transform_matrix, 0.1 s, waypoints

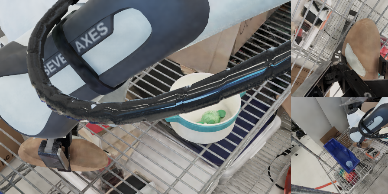R 711 110 43, 0 0 -100, -58 82 0, 50. Camera 341 336 606, 46 -51 -72, -74 -67 0
matrix: -0.817 -0.577 -0.002 0.711 -0.577 0.817 -0.002 0.110 0.002 -0.001 -1.000 0.043; gripper: 0.050

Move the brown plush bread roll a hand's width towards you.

matrix: -0.808 -0.589 -0.001 0.667 -0.589 0.808 -0.003 0.107 0.003 -0.002 -1.000 0.045; gripper: 0.010
